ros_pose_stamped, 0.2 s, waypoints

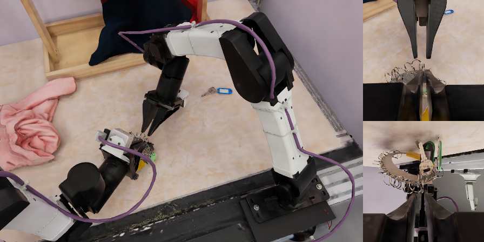R 251 -21 95, -48 50 -72, -72 -69 0, 15. L 219 9 91, 69 -72 -9, -72 -69 0, 6. Camera -118 3 724, 50 -15 -85, -30 -95 -1
right_pose: {position: {x: 0.2512, y: -0.0213, z: 0.0949}, orientation: {x: -0.854, y: 0.364, z: 0.342, w: 0.147}}
right_gripper: {position: 0.0150}
left_pose: {position: {x: 0.2191, y: 0.0090, z: 0.0907}, orientation: {x: 0.679, y: -0.290, z: 0.621, w: 0.263}}
left_gripper: {position: 0.0058}

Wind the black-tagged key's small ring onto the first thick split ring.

right_pose: {position: {x: 0.2501, y: -0.0228, z: 0.0926}, orientation: {x: -0.855, y: 0.363, z: 0.339, w: 0.148}}
right_gripper: {position: 0.0157}
left_pose: {position: {x: 0.2191, y: 0.0090, z: 0.0909}, orientation: {x: 0.678, y: -0.290, z: 0.622, w: 0.264}}
left_gripper: {position: 0.0000}
